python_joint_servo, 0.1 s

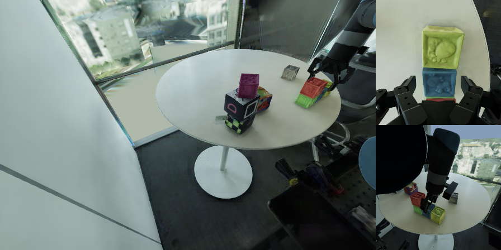R joints -224 -80 118 -117 -81 39, 435 -178 64, -3 24 -97, -99 -11 0, 72. Camera 151 532 460, 65 -23 -72, -42 -90 -10
arm.servo_j([-3.904, -1.390, 2.056, -2.050, -1.418, 0.682])
arm.gripper.move(0.072)

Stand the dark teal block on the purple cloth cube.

arm.servo_j([-3.894, -1.360, 2.092, -2.111, -1.417, 0.690])
